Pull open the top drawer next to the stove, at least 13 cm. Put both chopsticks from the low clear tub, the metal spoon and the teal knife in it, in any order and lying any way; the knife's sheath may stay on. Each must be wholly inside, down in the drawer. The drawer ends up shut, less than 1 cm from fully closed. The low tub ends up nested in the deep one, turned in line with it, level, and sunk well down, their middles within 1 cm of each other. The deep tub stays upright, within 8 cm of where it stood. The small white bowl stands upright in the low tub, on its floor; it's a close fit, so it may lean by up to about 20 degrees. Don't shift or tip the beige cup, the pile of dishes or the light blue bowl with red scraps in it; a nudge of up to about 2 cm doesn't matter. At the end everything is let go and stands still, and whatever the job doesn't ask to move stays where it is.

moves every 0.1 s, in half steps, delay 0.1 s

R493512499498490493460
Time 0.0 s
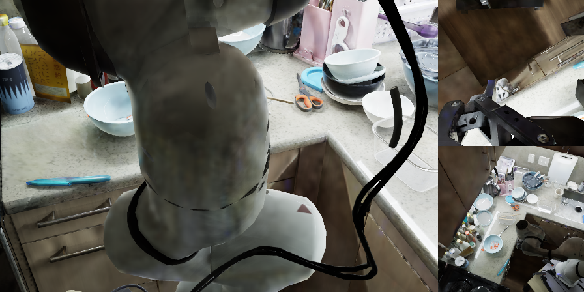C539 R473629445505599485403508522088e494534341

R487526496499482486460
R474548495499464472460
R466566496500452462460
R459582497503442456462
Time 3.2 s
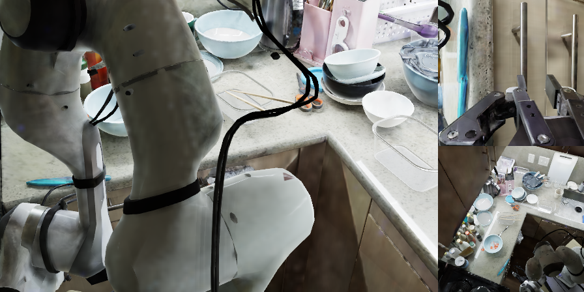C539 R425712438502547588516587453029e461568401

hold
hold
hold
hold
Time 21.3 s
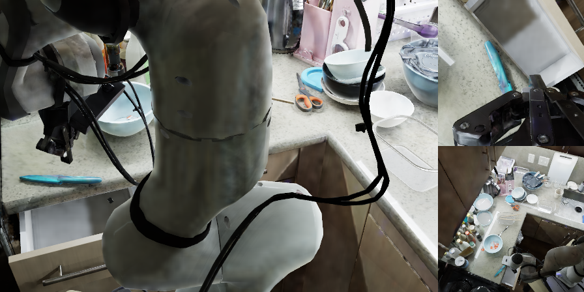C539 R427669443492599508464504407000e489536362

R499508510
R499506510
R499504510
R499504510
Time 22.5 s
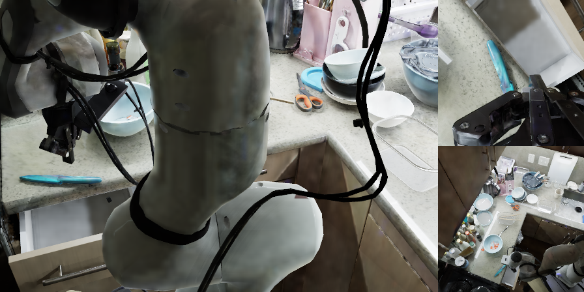C539 R427670445491599507466503406000e488536365

R506514522500484508538
R513524536500476511535
R519534547501472514526
R519542556499468516517
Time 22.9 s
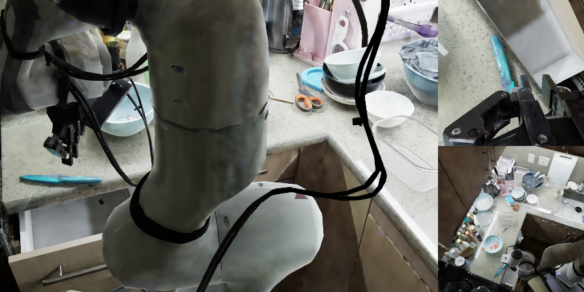C539 R428672449485599506476502403029e489537368

R514546559498466517509
R505556556496468516500
R498564552496472516500
R486574539498480511500
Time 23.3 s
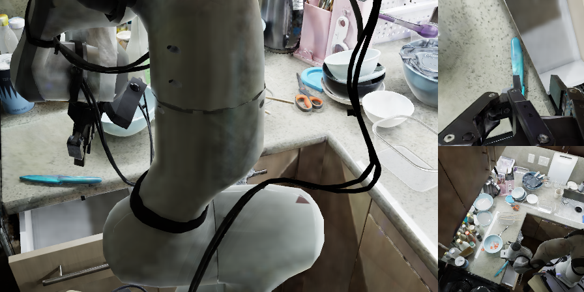C539 R431679456476597502491500400038e489540378

R477580525499488507500
R472578512499494504500
R470570505
R473558502
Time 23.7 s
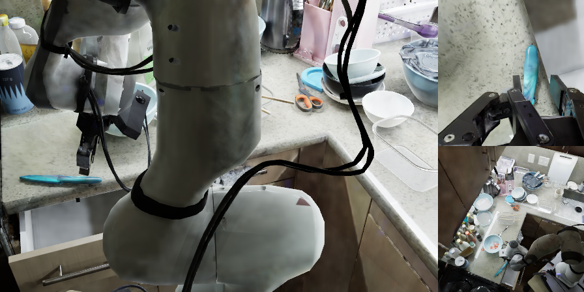C539 R429690459473596500495498400038e489546390

R477548504
R482540505
R486538506
R490526505
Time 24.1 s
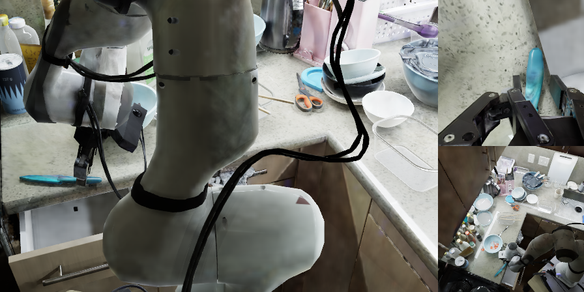C539 R426696459472596499496498400038e488550395

R494516503
R496508502
R500500500500500500500
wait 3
R497498494503500497462
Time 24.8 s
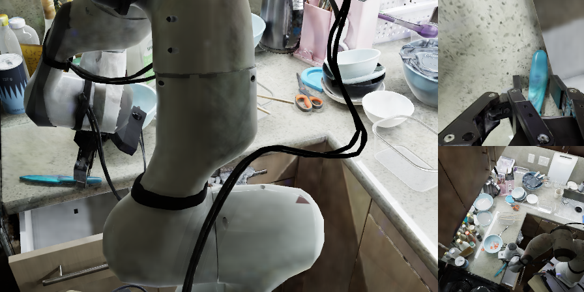C539 R426697459472596499495498400038e488551397

R494496492504502496462
R495498490503502494465
R497498489503502494475
R500498489500502494480
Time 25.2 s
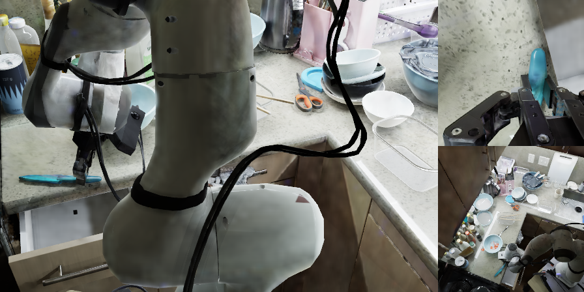C539 R425697460472596501495500400020e487551397

R504498490500502494481
R504498490500502494481
R504498490
R505498491
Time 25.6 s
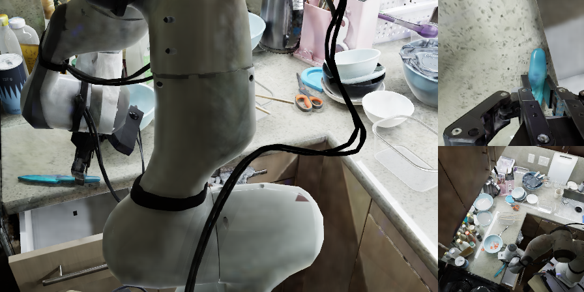C539 R425697460473596501495500400020e486551396

R507498490
R507500490
R507500490
R507500493
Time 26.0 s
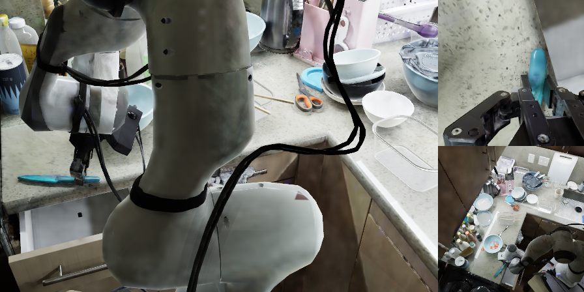C539 R425697459474596501494500400020e486550396

R505500494
R503500497
hold
hold
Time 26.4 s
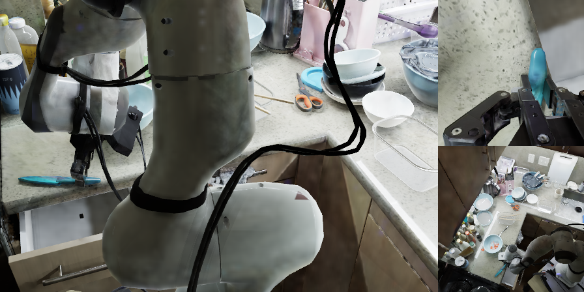C539 R425697458474597501494500400020e486550395

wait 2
R500476503
R500452503
R500414494501504499490
R500382489503512497490
R500366470503524491490
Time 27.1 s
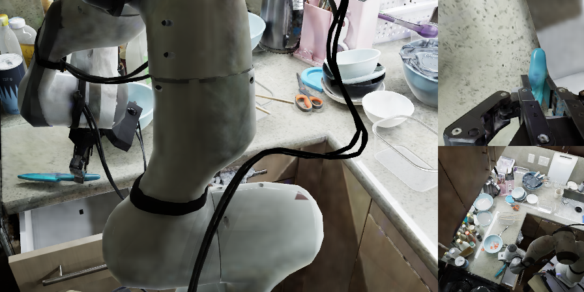C539 R426691458475597501493499400020e486546389

R500364453504534487490
R500370435504544481490
R504378425503550479490
R507390419501556476490
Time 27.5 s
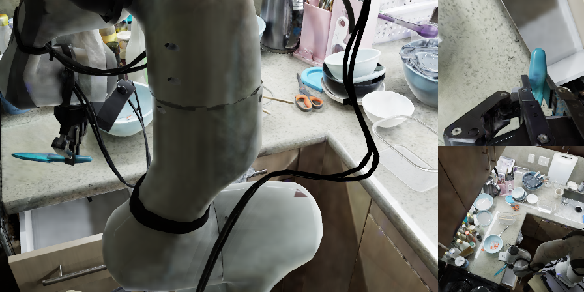C539 R425673451484599505474501404020e488538372

R507398419501560476490
R505426418499564475490
R503452415496566475490
R500500412493566475490
